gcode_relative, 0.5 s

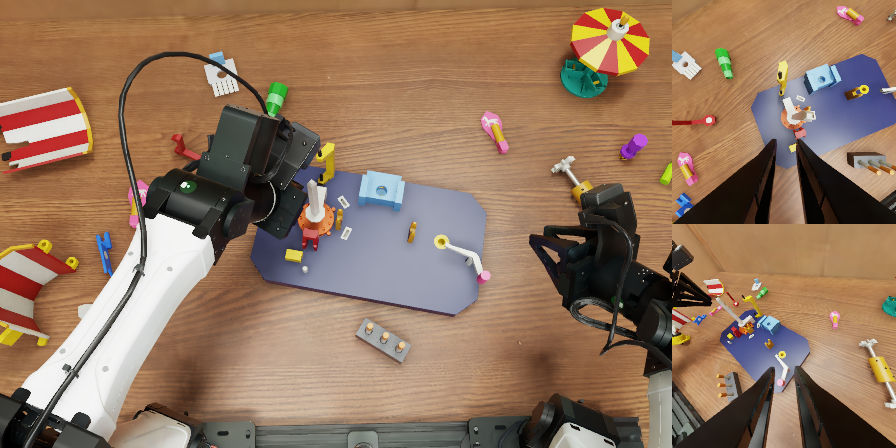R 239 -224 218, 66 48 -59, 44 -87 -21, 21. L 323 100 175, 40 -28 -87, -55 -84 1, 21. Camera 30 36 886, 33 -1 -94, -2 -100 0

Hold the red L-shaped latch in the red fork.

T1 G91 G1 X26.7 Y-45.4 Z-16.9 A-2.8 B8.1 C-9.8 S26.7
T2 G91 G1 X15.6 Y15.6 Z3.2 A0.4 B-1.4 C12.8 S22.3
